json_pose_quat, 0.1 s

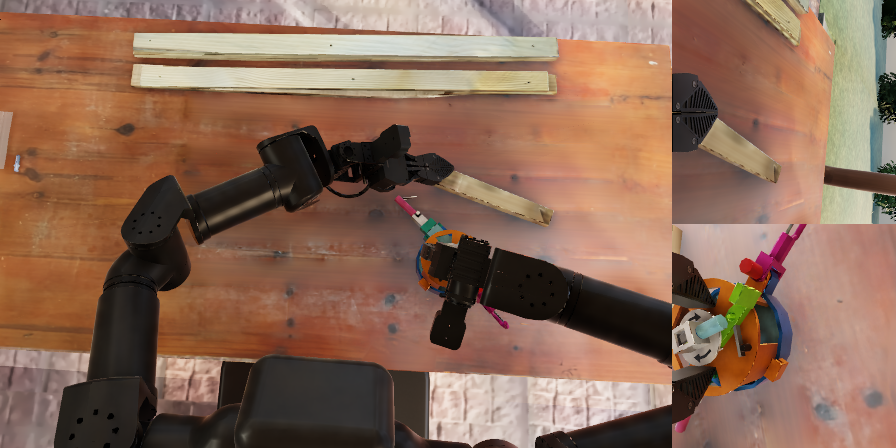R 330 -227 100, 27 -14 -95, 22 97 -8, 56. L 511 -215 67, 20 -84 -50, -97 -23 0, 0. Camera 141 -22 1122, 22 2 -97, 7 -100 0
{"right": {"position": [0.330, -0.227, 0.100], "rotation": [0.142, 0.105, 0.983, -0.056], "gripper": 0.056}, "left": {"position": [0.511, -0.215, 0.067], "rotation": [0.312, 0.679, -0.538, 0.391], "gripper": 0.000}}

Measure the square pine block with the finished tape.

{"right": {"position": [0.332, -0.227, 0.103], "rotation": [0.145, 0.108, 0.982, -0.055], "gripper": 0.015}, "left": {"position": [0.511, -0.214, 0.065], "rotation": [0.310, 0.679, -0.539, 0.391]}}
